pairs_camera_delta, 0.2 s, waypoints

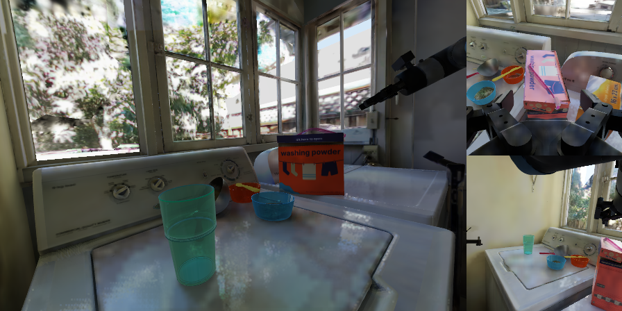R 450 -172 643, -78 45 44, 44 -10 89, 85. Camera 230, -7 -99 -9

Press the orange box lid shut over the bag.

position x=-1 y=-4 z=-1 rotation rx=+0.3 ry=+0.0 rz=-0.1 grip=+1
